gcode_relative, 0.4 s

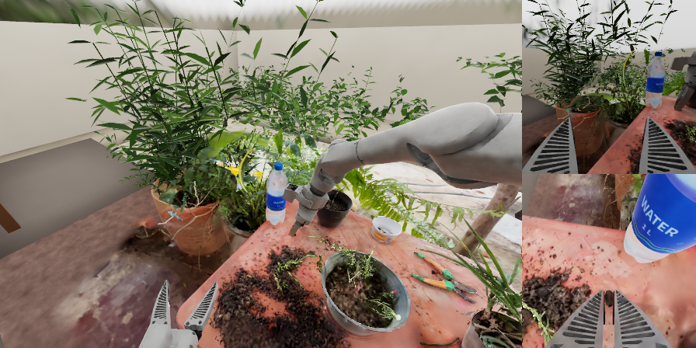R 625 -100 44, 13 24 -96, 89 -45 0, 14. L 357 209 137, 99 0 -14, 0 -100 0, 119. Base. Camera 49 24 685, 84 0 -54, 0 -100 0

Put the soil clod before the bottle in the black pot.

T1 G91 G1 X0.6 Y-0.6 Z2.0 A0.0 B-0.1 C-0.2 S11.9
